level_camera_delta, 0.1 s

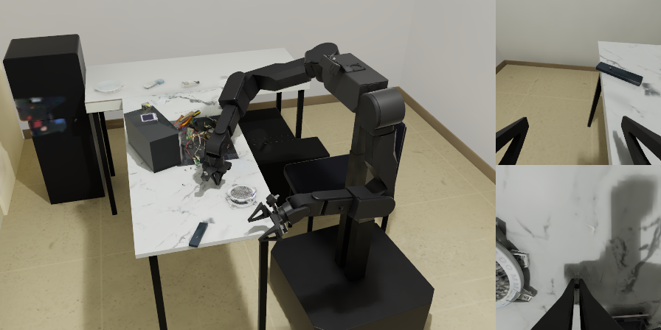R -120 1194 1623, 1 100 2, -90 0 43, 5. L 28 1138 1280, -88 35 -31, -34 -2 94, 99. Camera 1213, 0 56 83, 100 0 0

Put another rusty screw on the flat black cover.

R487460467489502506495 L501501498
